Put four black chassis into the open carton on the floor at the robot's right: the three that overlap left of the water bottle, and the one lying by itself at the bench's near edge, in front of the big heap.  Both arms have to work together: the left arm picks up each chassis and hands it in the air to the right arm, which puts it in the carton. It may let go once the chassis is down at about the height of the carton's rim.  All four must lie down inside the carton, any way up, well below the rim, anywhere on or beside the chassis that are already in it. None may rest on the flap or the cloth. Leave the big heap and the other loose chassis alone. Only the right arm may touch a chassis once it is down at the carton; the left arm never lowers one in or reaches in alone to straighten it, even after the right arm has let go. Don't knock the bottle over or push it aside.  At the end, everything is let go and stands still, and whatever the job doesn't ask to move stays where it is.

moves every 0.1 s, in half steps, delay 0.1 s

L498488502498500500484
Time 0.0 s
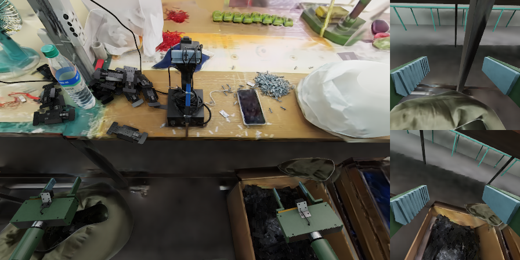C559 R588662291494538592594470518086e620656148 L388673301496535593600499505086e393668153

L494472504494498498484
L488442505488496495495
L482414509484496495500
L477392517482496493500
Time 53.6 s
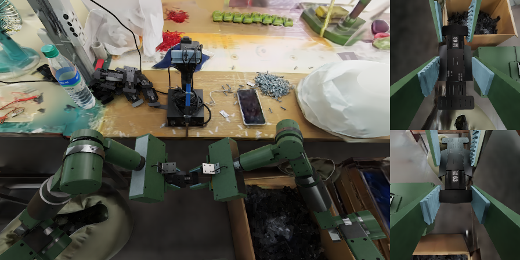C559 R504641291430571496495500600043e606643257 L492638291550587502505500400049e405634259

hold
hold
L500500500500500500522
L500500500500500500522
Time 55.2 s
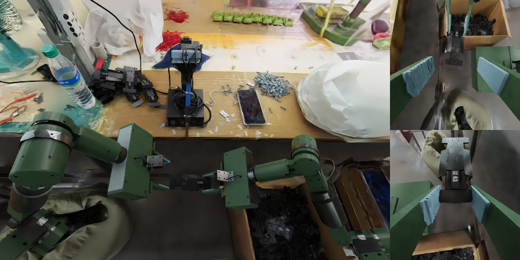C559 R519651288430571508511500599043e621649241 L484623290550586502505499400070e403626264

R613580480498532500490 L484472499e469470518
R613580482498532500490e583518354 L492484500e465474516
R613582480498532498490e576506350 L494494502
R611584479498532498490
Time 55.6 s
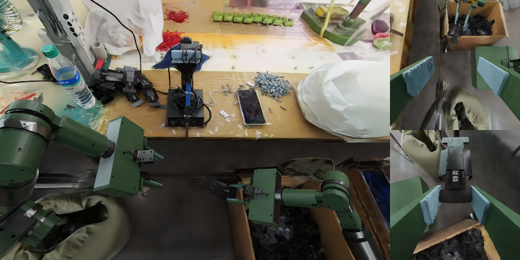C559 R543667285434571525535500594043e640652212 L481619290550587502505499400070e399621267

R607586477500532500490
R605590473498532500490 Le484490505
R605592475498532498490 Le482490505
R601594477498532498490
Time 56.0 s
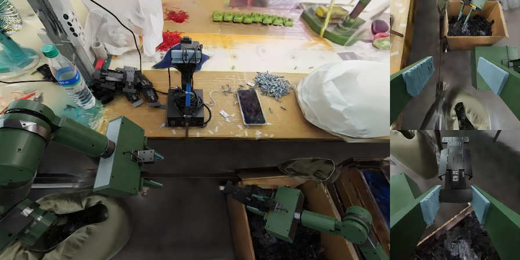C559 R565685281442571540556499583043e651647183 L481619290550586502505499400070e398621268

R597596475498532500490
R593600473498532500490
R589604472498532500490
R587606474498532500490
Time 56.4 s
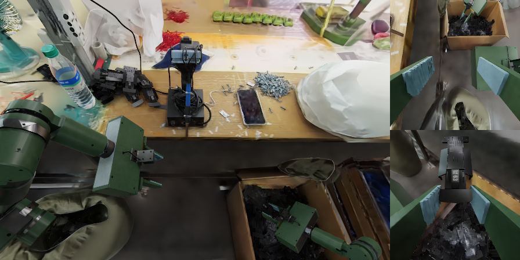C559 R586706277454571553575499567043e652642163 L481619290550587502505499400070e397620268

R579608476498532500490
R573610478500532500490 Le488492503
R563610477500530500490 Le488492503
R555610479500530502490
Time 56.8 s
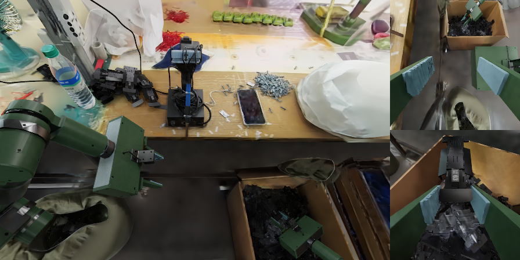C559 R603729273468571563588498547043e646644154 L481619290550586502505499400070e396619268

R543594482500526502490
R531576488500520500490e462526498
R518550493498512500490e472520501
R508530496498508502490
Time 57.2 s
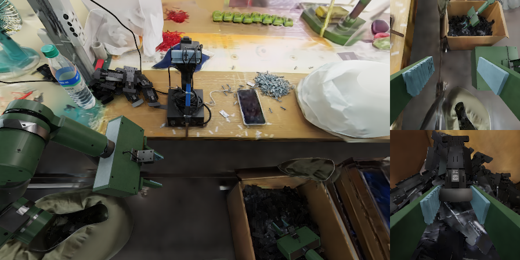C559 R610746268477572566594499533043e639648152 L481619290550587502505499400070e396619268

R504512498
hold
hold
hold
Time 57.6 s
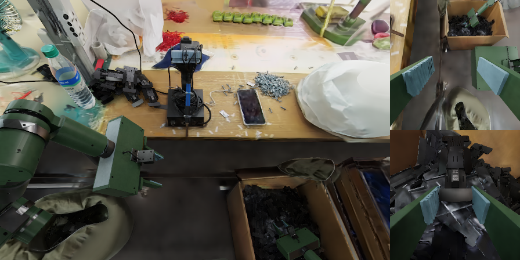C559 R611748269479572567595499532043e638649152 L481619290550587502505499400070e396619268

R500500500500500500538
R500500500500500500538
R500500500500500500526
R500500500500500500506
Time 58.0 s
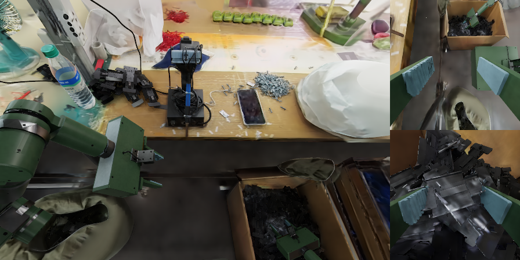C559 R611748269479572567595499532080e638649152 L481619290550586502505499400070e396619268

hold
hold
hold
hold
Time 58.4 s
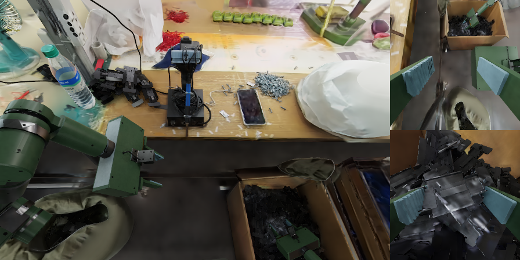C559 R611748269479572567595499532080e638649152 L481619290550587502505499400070e396619268

hold
R500492498
R500484498
R502462494
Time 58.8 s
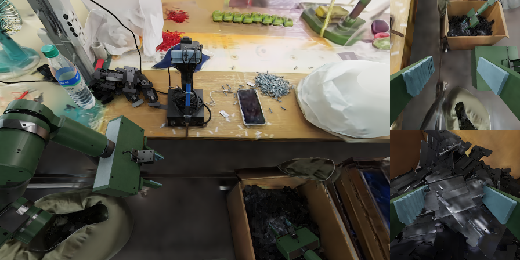C559 R611746269478571567595500531080e638648150 L481619290550587502505499400070e396619268

R502444490
R505432488
R505424486
R507424486
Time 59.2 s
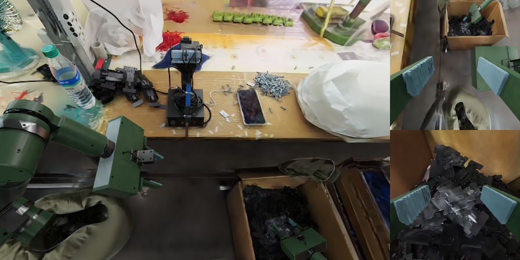C559 R611731267478571567595500531080e639644144 L481619290550586502505499400070e396619268

R507428486
R505440488
R504450492
R502468494
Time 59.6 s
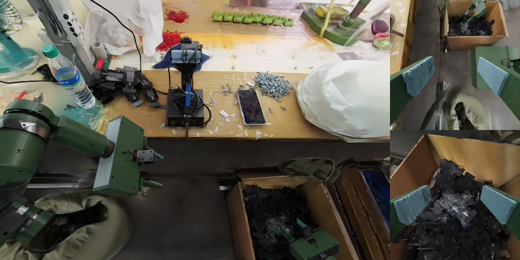C559 R612718265478571567595500531080e640639139 L481619290550586502505499400070e396619268

R502482496
R502492498
hold
hold
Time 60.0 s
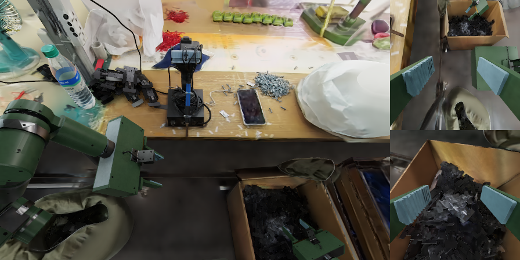C559 R612715265478571567595500531080e640637138 L481619290550586502505499400070e396619268

hold
hold
hold
hold
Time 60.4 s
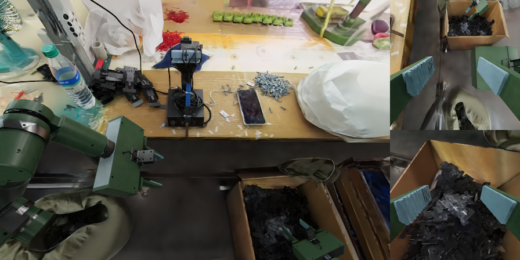C559 R612715265478571567595500531080e641637138 L481619290550587502505499400070e396619268

hold
hold
hold
hold
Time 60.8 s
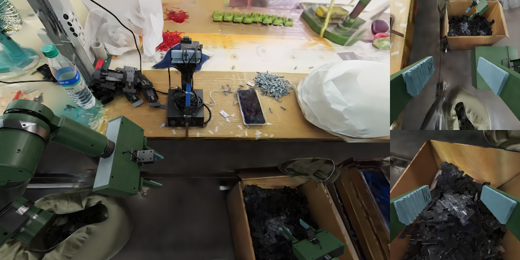C559 R612715265478571567595500531080e641637138 L481619290550587502505499400070e396619268

hold
hold
hold
hold
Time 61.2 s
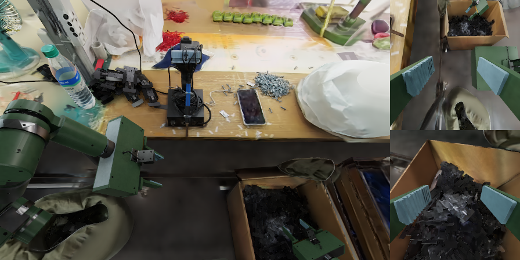C559 R612715265478571567595500531080e641637138 L481619290550587502505499400070e396619268

hold
hold
hold
hold
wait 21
done
